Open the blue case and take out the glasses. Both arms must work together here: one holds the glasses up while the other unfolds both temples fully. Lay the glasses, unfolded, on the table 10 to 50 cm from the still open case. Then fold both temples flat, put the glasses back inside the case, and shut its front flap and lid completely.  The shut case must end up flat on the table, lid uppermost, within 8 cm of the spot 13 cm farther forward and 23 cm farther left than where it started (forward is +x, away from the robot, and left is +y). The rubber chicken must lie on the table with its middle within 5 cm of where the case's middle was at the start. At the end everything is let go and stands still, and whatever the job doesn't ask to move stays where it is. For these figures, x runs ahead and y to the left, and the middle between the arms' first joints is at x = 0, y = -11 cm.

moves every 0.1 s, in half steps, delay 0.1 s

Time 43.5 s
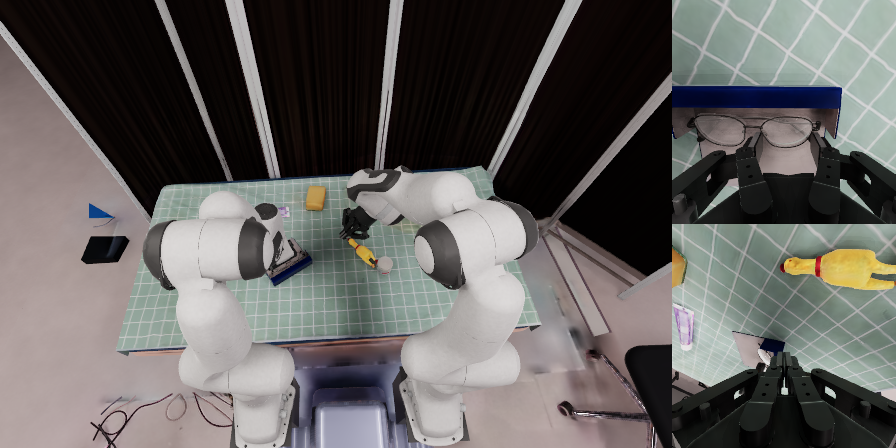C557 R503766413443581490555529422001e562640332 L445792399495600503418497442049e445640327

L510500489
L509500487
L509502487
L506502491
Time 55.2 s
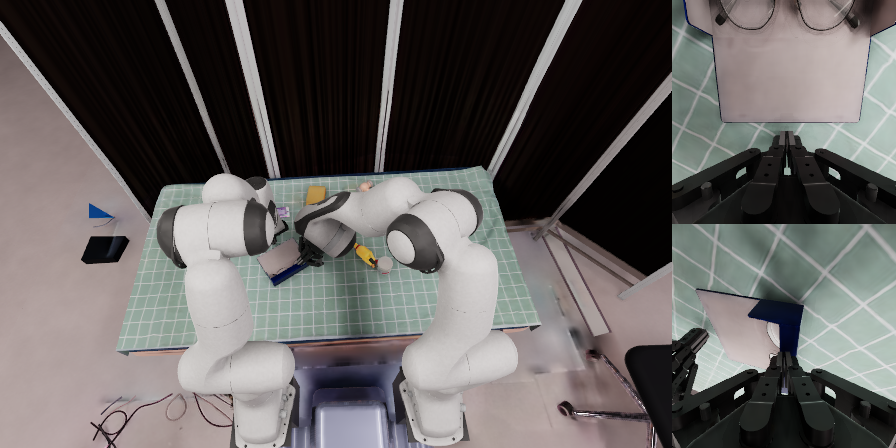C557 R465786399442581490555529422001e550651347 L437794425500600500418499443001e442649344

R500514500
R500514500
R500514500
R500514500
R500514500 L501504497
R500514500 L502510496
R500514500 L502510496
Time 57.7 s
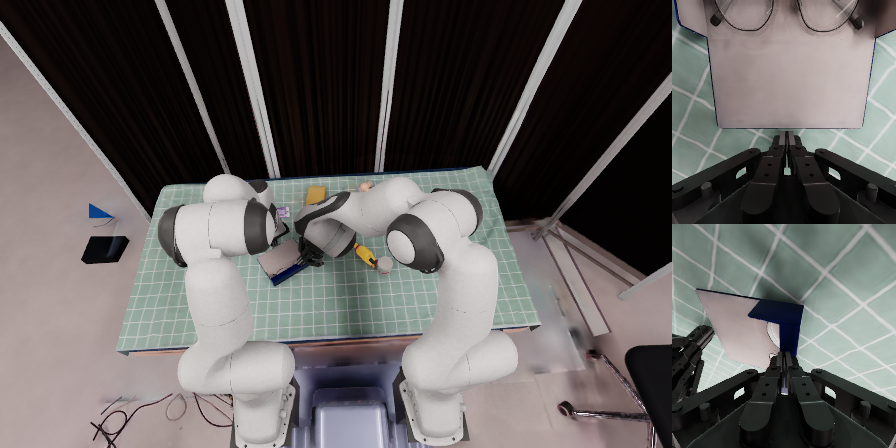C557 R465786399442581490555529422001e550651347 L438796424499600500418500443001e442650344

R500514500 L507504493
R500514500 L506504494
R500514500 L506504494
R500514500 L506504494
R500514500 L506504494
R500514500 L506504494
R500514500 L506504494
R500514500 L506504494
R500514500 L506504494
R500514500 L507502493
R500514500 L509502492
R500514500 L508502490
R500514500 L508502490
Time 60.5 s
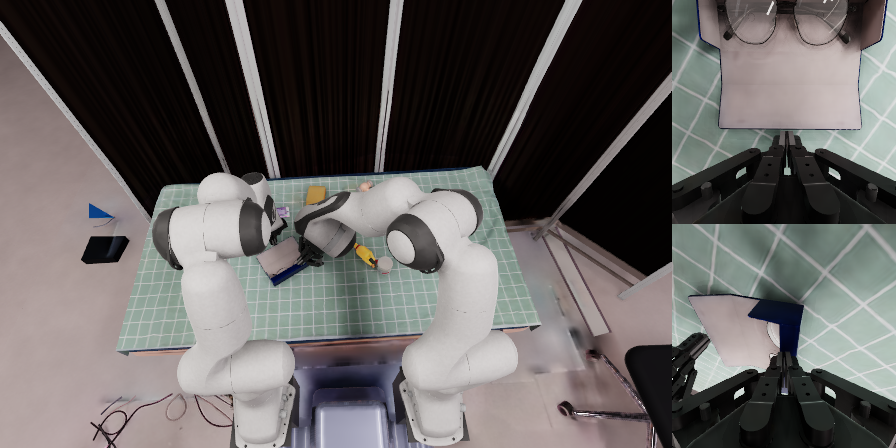C557 R465786399442581490555529422001e550651347 L439791423505600493418500443001e440648343

R500514500 L514482481483500487499
R500514500 L515482483484500489499
R500514500 L512480490491500494499
R500514500 L515480486495500496499
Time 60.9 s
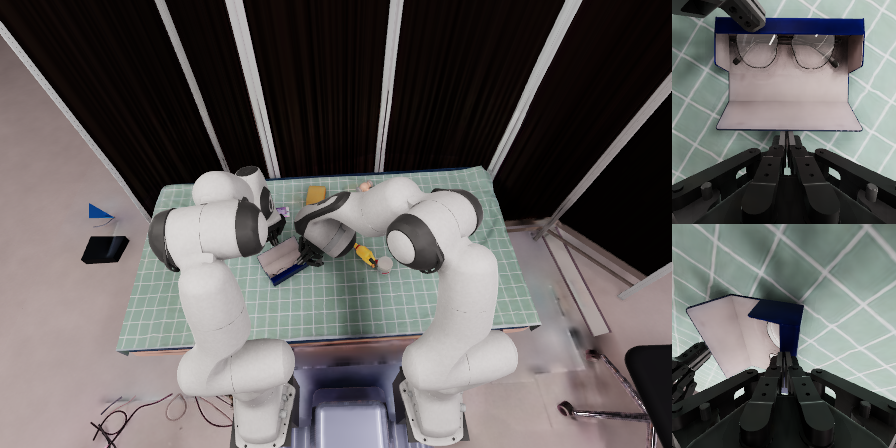C557 R465786399442581490555529422001e550651347 L441787419511598482418499443001e439647341

R500514500 L516484480
R500514500 L517486478
R500514500 L518490479
R500514500 L519494478
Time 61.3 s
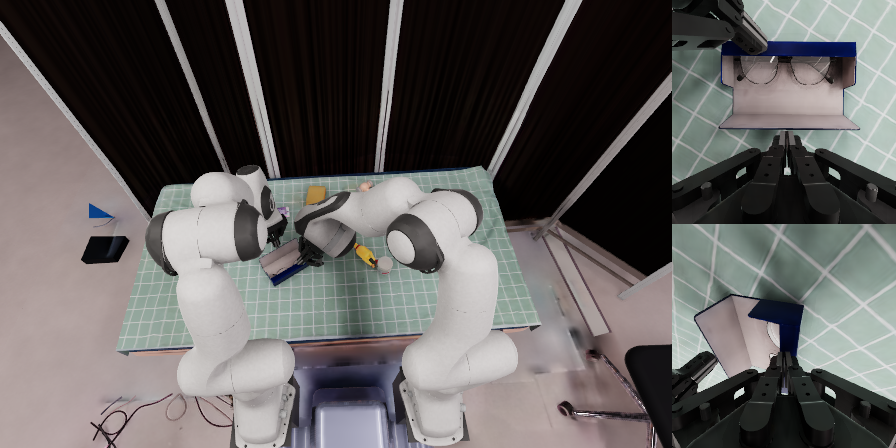C557 R465786399442581490555529422001e550651347 L443785416512597481418499443001e440645338

R500514500 L514498484
R500514500 L508498490
R500514500 L503490501
R500514500 L500484504503500501499
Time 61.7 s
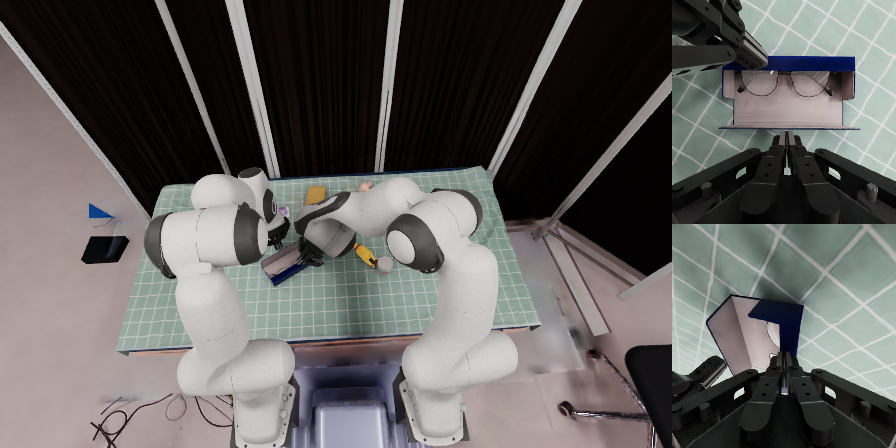C557 R465786399442581490555529422001e550651347 L446784413512597481418499443001e441644336

R500514500 L496490512507500503499
R500514500 L492500514508500505499
R500514500 L491510513505500504499
R500514500 L496512505
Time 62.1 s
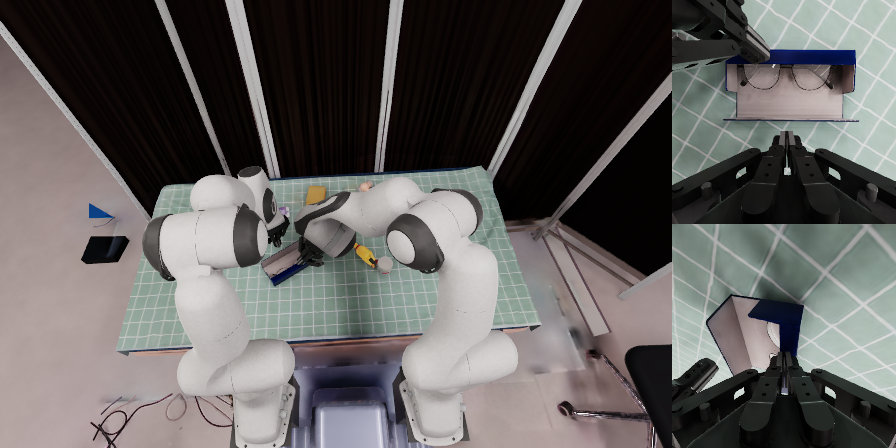C557 R465786399442581490555529422001e550651347 L445782415510598485418500443001e441643334

R500514500 L499512503
R500514500 L501516502
R500514500 L501516502
R500514500 L501512502
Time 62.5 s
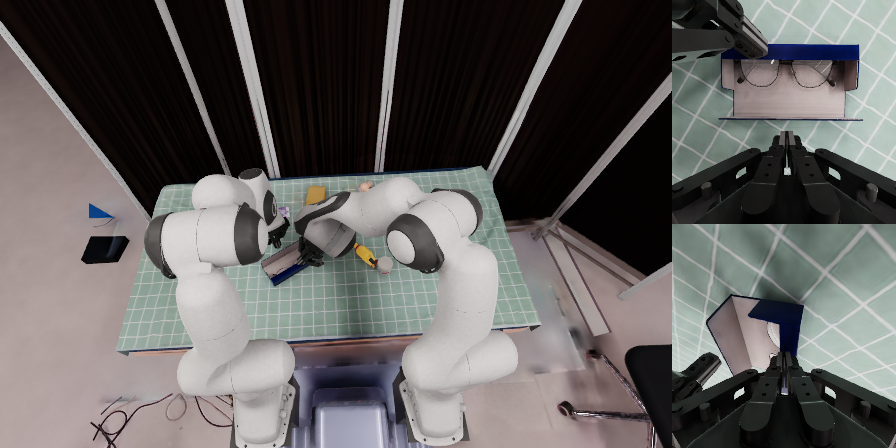C557 R465786399442581490555529422001e550651347 L444785415510598485418500443001e441644336

R500514500 L501504502
R500514500
R500514500
R500514500
R500514500
R500514500
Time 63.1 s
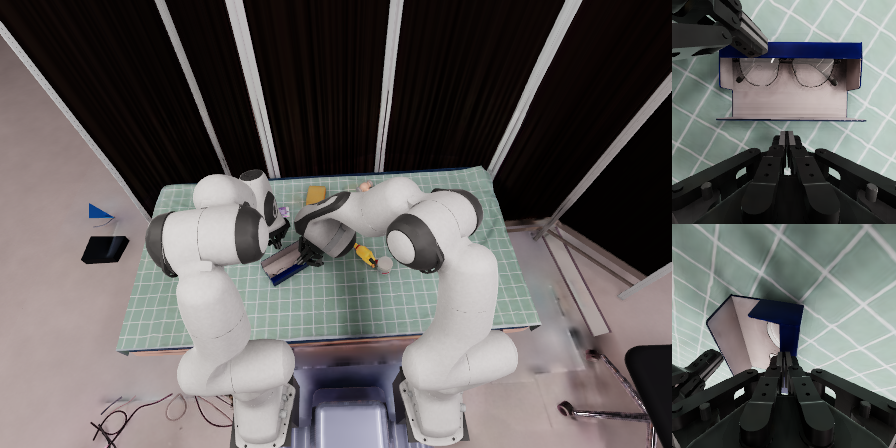C557 R465786399442581490555529422001e550651346 L444786415510598485418500443001e441644337

R500514500
R500514500
R509496499
R517478501
R543458527 L502500496
R563446550 L506500491
R577450569 L513494483503500501499
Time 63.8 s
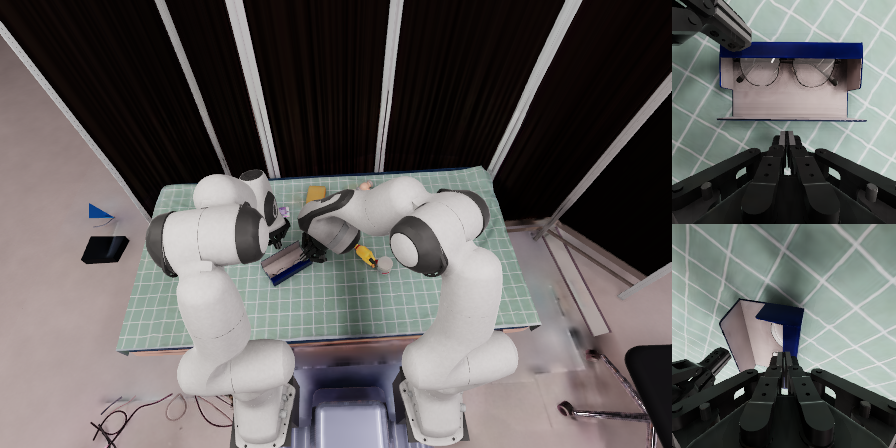C557 R468782400443581491555530422001e551649344 L444786415510598485418500443001e441644337

R577458569 L515486476507500503499
R575470554496502498540 L518480469509500506499
R577478539496506498540 L520480468510500508499
R560494516492526491540 L520488468510500508499
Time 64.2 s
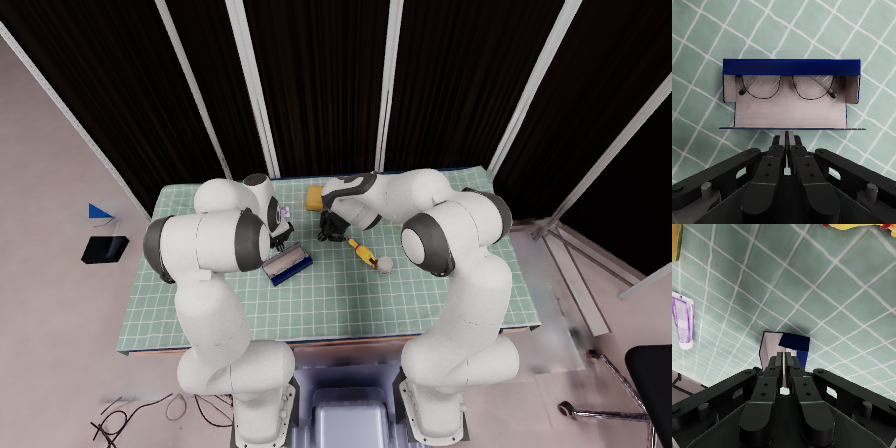C557 R486773416442581491553529420008e557645341 L448783410507599489418500443001e443641331

R539500506488542484540 L521492465512500507499
R523502495487548480540 L520498464510500508499
R526504496487548480538 L521500465511500510499
R539506501488548481528 L520506468507500507499
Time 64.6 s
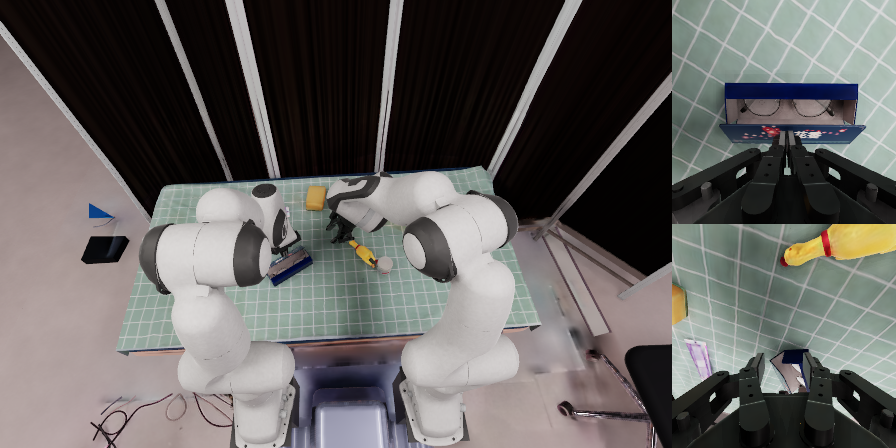C557 R494773418449586500529517406046e558643337 L452782404502600497418500443001e445638324

R540506500488548481519 L520512468505500504499
R535508495485548481509 L515516471
R535510492485548481500 L512518478
R538510492487548480500 L509516485
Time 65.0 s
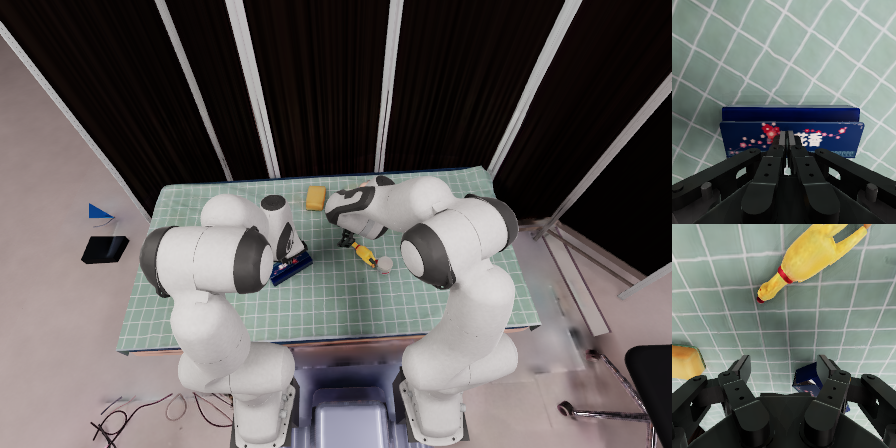C557 R501775418462592507495506400070e556642334 L456785398500600499418500443001e446637321

R541512493488548481500 L508516490
R536510489486548483500 L504510495
R540510491486548483500 L501504497
R541510493487548480500 L501504497
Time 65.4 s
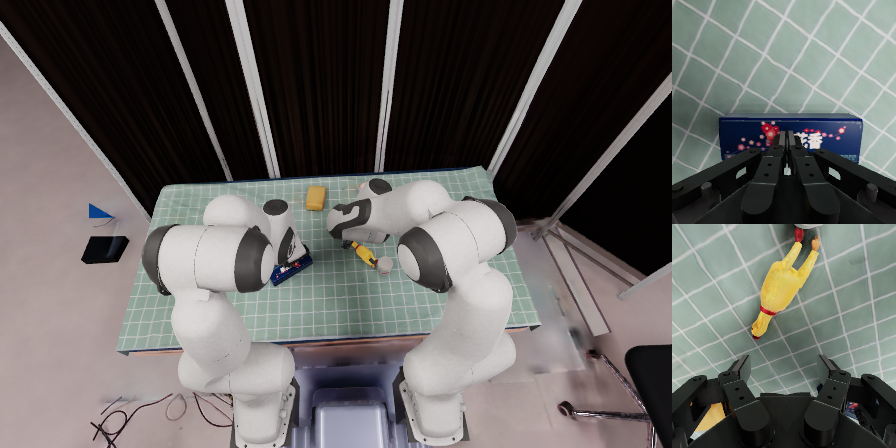C557 R509778417476597509460499408070e554641332 L457786397500600499418500443001e446637322

R538510490487548480500 L501504497
R537510491485548481500 L501484497
R537510491486546483500 L501462497
R531508497489538483500 L499464498500474500540
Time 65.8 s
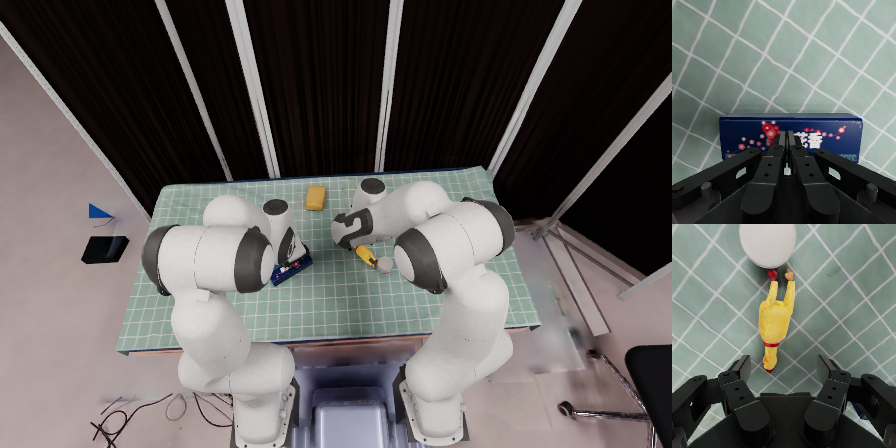C557 R517780415491599505430497428070e553641332 L457785397500600500418500443001e446637321

R525508498491532487500 L498482497500448500540
R515506498495522492500 L498508497500434500540
R513502499497512495500 L497508499501428502540
R506500498498506497500 L498502501501426502540
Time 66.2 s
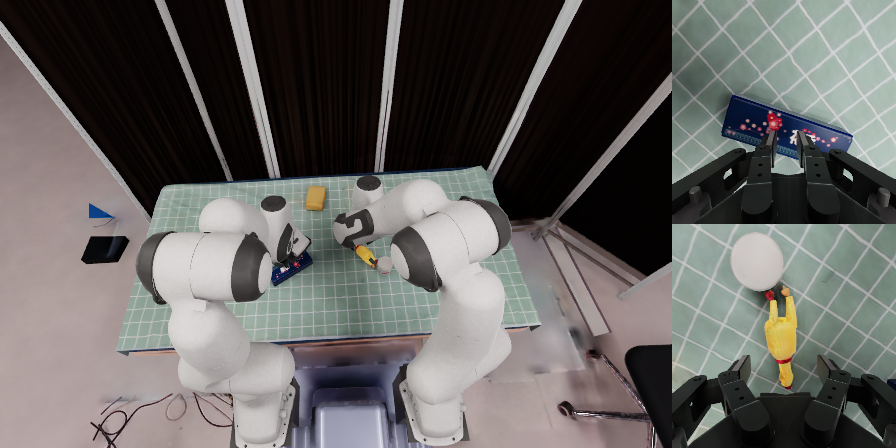C557 R521782415499600500417499444070e552642333 L457782397500600500446500416027e446636317

L499504498501426502540
L497506499500426500540
L496510500500426500536
L498508501500428500527
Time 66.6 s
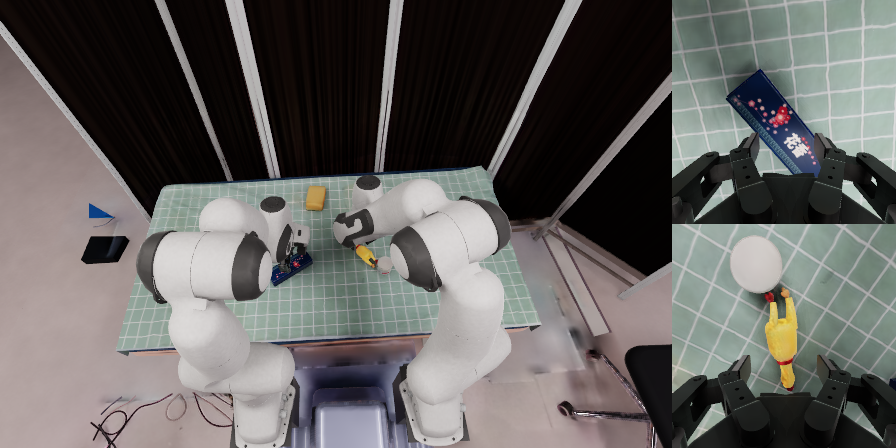C557 R521782414499600500416499445070e552642333 L456782397500600500493500400058e446636318

L500508500501430502518
L500506500501442502510
L497506499501452502500
L497504499500468500500
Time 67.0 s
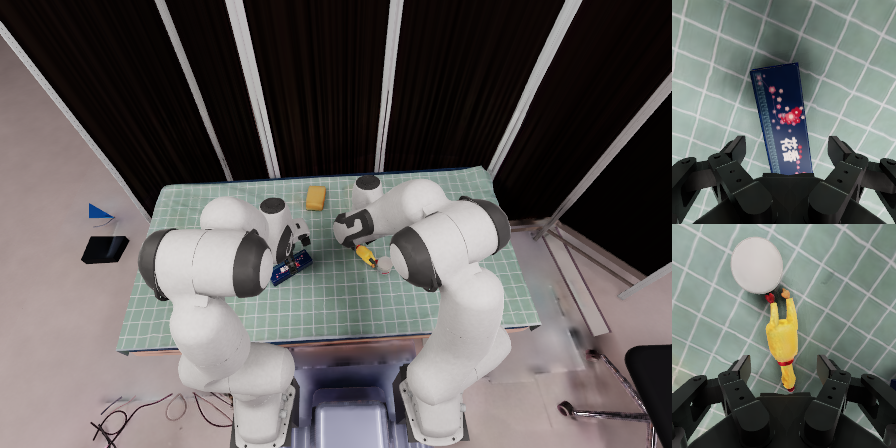C557 R521782414500600500416500445070e552642333 L456784397500600500546500411085e446637319

L500502500500482500500
L500502500500492500500
hold
hold
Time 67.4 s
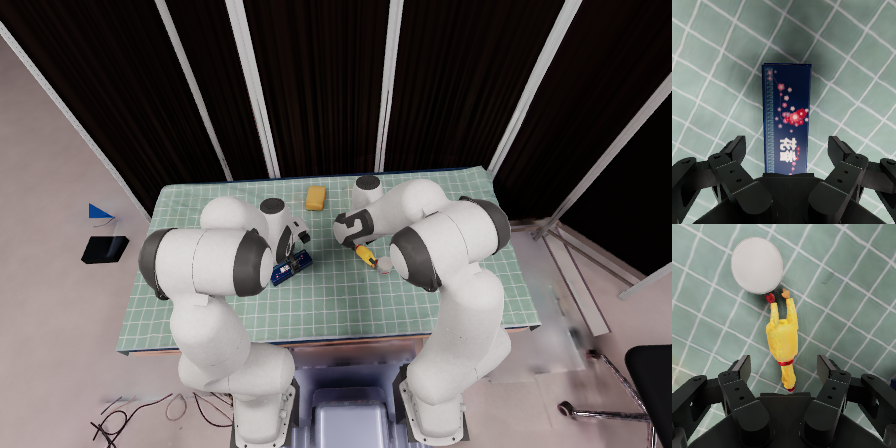C557 R521782414500600500416500445070e552642333 L455784397500600500557500418085e446637320

hold
hold
R503520493500492500492 L500518500500500500487
R506540487500484500492 L501538502500500500487
R505552490502488499494 L501552502500500500491
